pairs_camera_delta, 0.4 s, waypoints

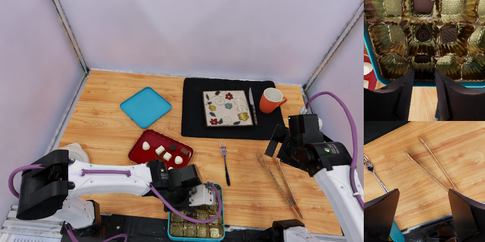R 335 115 728, 25 2 97, 90 37 -24, 84. L -16 279 764, 33 55 77, -3 82 -57, 35. Camera 847, 3 -56 -83

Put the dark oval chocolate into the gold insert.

R: position x=+0 y=+0 z=+0 | L: position x=+1 y=-38 z=-24 rotation rx=+0.7 ry=-3.4 rz=-4.2 grip=-1
